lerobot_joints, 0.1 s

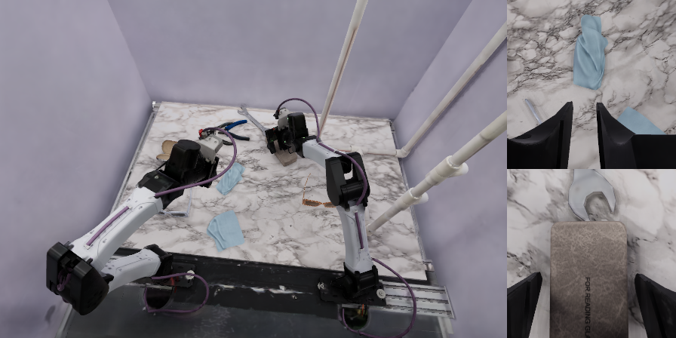R joints 22 138 103 -2 -10 -8, 565 -46 36, 66 46 -60, 57 -82 0, 88. L joints -25 60 50 -26 0 0, 288 173 194, 73 -34 -60, -43 -90 -1, 22. Camera -158 10 923, 54 3 -84, 9 -100 2
{"right_j1.pos": 22.2, "right_j2.pos": 137.6, "right_j3.pos": 102.6, "right_j4.pos": -2.3, "right_j5.pos": -9.7, "right_j6.pos": -7.7, "right_grip.pos": 98, "left_j1.pos": -25.1, "left_j2.pos": 60.4, "left_j3.pos": 49.7, "left_j4.pos": -25.5, "left_j5.pos": 0.1, "left_j6.pos": 0.0, "left_grip.pos": 25}

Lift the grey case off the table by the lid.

{"right_j1.pos": 22.2, "right_j2.pos": 137.8, "right_j3.pos": 102.2, "right_j4.pos": -1.7, "right_j5.pos": -9.9, "right_j6.pos": -7.8, "right_grip.pos": 98, "left_j1.pos": -25.1, "left_j2.pos": 60.4, "left_j3.pos": 49.7, "left_j4.pos": -25.5, "left_j5.pos": 0.1, "left_j6.pos": 0.0, "left_grip.pos": 26}
